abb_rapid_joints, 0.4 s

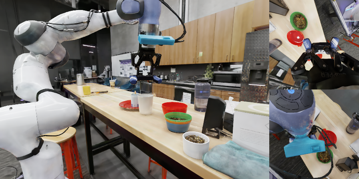R joints -112 -45 48 -112 46 73 -108, 388 -200 263, 15 20 -97, -69 72 4, 64. Camera -183 -482 289, 85 51 -16, 51 -86 -4
MoveAbsJ [-112.3,-45.2,47.8,-112.5,46.1,72.5,-108.3], vmax, fine, tool0;
g_MoveTo 64.2;

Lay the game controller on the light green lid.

MoveAbsJ [-117.4,-45.0,40.0,-119.5,42.3,78.8,-104.8], vmax, fine, tool0;
g_MoveTo 24.6;
